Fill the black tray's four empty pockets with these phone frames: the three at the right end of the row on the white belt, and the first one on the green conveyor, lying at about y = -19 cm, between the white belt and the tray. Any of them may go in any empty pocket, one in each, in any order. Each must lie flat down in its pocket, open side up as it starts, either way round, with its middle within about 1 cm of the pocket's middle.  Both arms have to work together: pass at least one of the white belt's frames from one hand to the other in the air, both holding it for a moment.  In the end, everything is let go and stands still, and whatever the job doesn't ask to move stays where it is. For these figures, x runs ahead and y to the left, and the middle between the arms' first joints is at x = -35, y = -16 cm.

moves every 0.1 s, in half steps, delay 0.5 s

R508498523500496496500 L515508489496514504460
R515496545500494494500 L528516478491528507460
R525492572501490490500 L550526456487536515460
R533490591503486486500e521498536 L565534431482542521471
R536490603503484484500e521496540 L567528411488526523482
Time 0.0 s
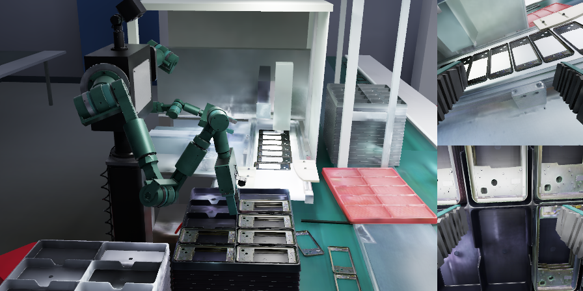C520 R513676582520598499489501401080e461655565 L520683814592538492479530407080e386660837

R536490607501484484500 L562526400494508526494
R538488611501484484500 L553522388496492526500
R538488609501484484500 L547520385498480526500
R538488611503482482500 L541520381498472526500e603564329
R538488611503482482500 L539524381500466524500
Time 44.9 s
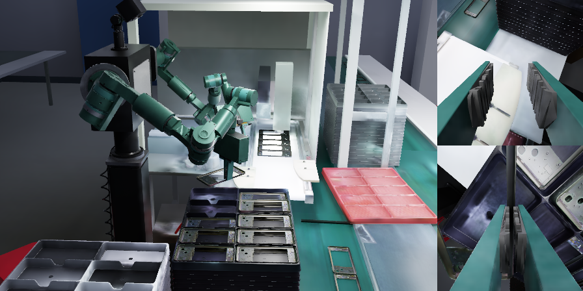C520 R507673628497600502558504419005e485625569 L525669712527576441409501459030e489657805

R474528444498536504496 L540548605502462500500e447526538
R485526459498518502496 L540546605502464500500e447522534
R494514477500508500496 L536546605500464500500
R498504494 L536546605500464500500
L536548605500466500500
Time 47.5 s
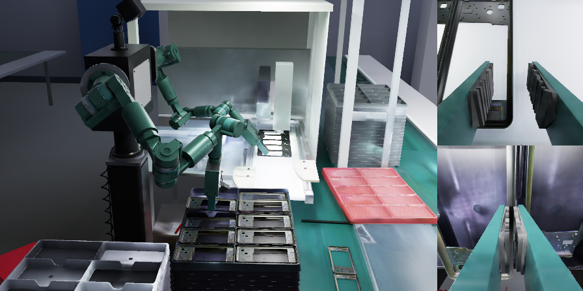C520 R494688601494600503493503400005e464629541 L560710793564576494490500400030e456673836

R498506502483500493496e524500524
R500504502484500497496e524496524
R502500502486500499496
R502498502492500499496
hold
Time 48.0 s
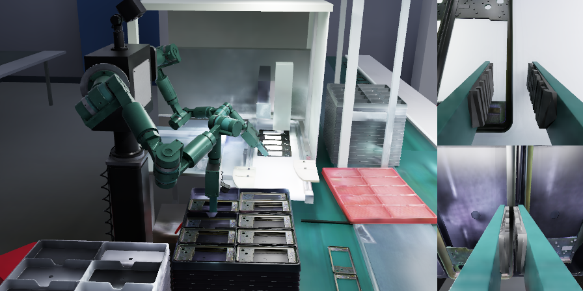C520 R495689600498600499493498400005e465630543 L560711793564576494490500400030e456673835

hold
hold
hold
R500500500500500500514 L500500500500500500470
R500500502500500500510 L502500500500500500470
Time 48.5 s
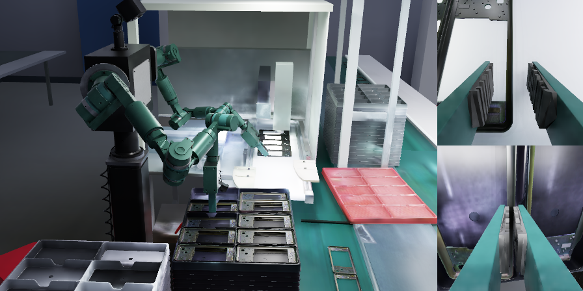C520 R495689601501599488493488401005e470631549 L560711793564576494490500400030e456673835

R500500504 L500500500500500500480
R500498504 L500500500500500500491
R500490502
R500482500
R500470500e512476497 L500492500
R500460502e516468497 L500482500
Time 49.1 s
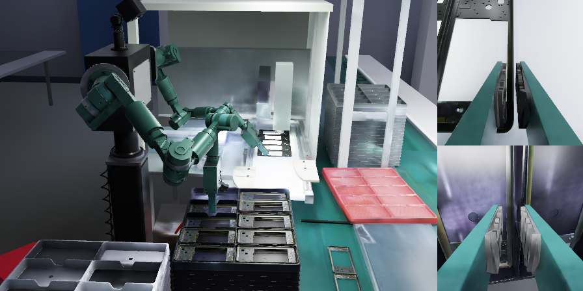C520 R495689601501599487493487401015e470630549 L560711793565576494490501400005e456673835

R517468507502496500500 L498470496
R531482512502492500500 L497460492
R538482523502482502515 L479460460500510500496
R544476531502474504515 L461466431500518500496
R543472539502468504508 L453466412500528500496
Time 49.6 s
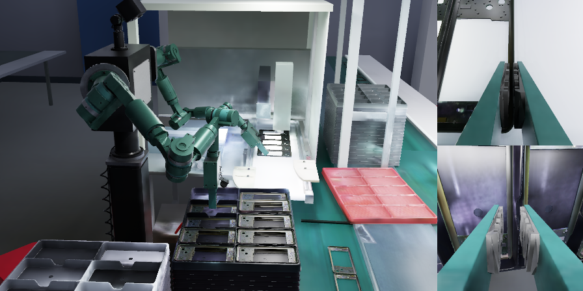C520 R495683602500599487492487401015e473628550 L560710792564576494490500400005e456673835

R543470545504462504500 L451462400500538500496
R541470547504462502500 L452460396500540500496
R538470549504462502500 L452460396500542500496e520500469
R534470553504460504500 L452462394500544500496e525498466
R532470555504460504500 L452462392498544500496
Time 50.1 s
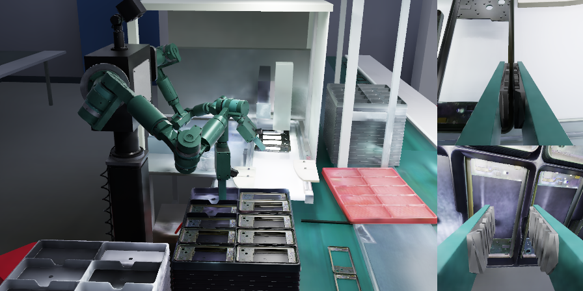C520 R505677608500599489513489401030e479623556 L552700779563576486477501403005e459673831

R532470555504460502500 L454462394498546500496
R530470556504460502500 L454462394500546500496
R524472558504460502500 L454462394500546500496
R522472560506460502500 L454460394500548500496
R519474562504460500500 L452460394500548500496
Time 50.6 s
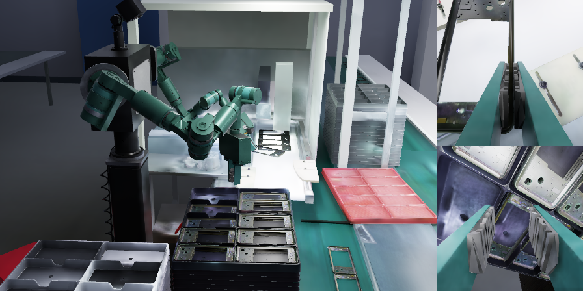C520 R515669621500600493550494414030e487617569 L539690750552577462440501420005e466671824

R515476563504462500500 L452460392498548500496e543470431
R509480567504462502500 L454460392498550500496e542466427
R505482567504464500500 L454462392500550500496
R499484566504468500500 L454460392500550500496
R495490564502472500500 L452458394498550500496
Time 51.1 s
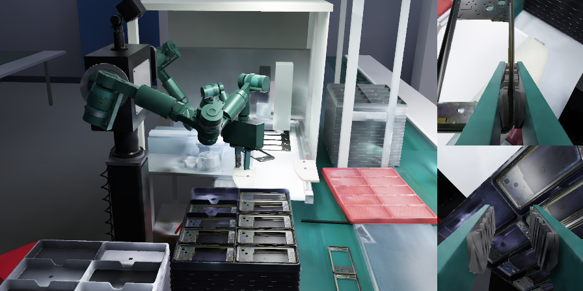C520 R522662637500600496579498439030e493611582 L526680721529577443411500455005e479665811

R490494553502480500500 L455462402498544500496
R487498543502488500500 L461466409500542500496
R488500531 L471472432500532500496
R490502523 L479478454500520500496
R495502512 L490490477500510500496
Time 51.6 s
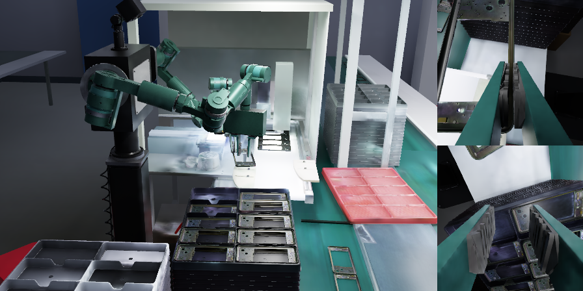C520 R523658654500600500595500468030e496606595 L513670692499577436400500502005e490653792

L498496494
hold
hold
R500514500
R502528502498502500500
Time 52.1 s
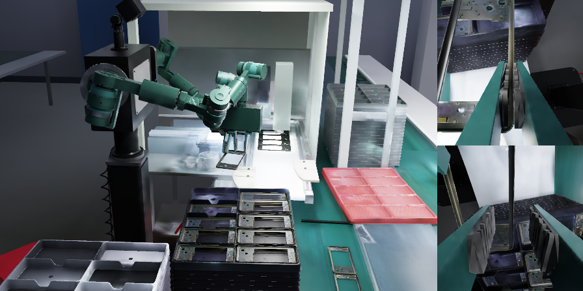C520 R520658662500600501596500473030e496606601 L506664676483577438404500527005e495642778

R502534502
R502534502500502502500
R500530500 Le513490513
R500526500 Le515490515
R500514502500500500470
R500502502500500500470
